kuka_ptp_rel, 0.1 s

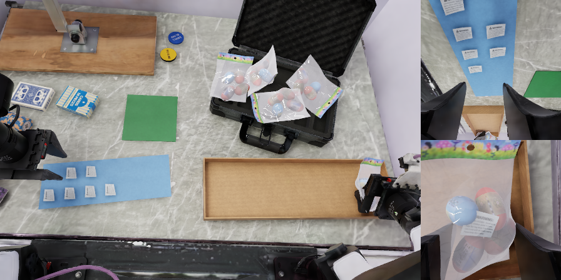R joints -62 66 22 -15 -37 -47, 180 -468 31, 73 -8 -68, -8 -100 3, 68. L joints 4 77 56 -70 4 -85, 210 274 104, 0 -8 -100, 100 -2 0, 46. Camera 13 4 707, 41 -9 -91, 0 -100 9

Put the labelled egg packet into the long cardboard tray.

R: PTP_REL {A1 0.07, A2 0.05, A3 0.08, A4 0.02, A5 -0.05, A6 0.08}
R: GRIP(61.5)
L: GRIP(46.4)
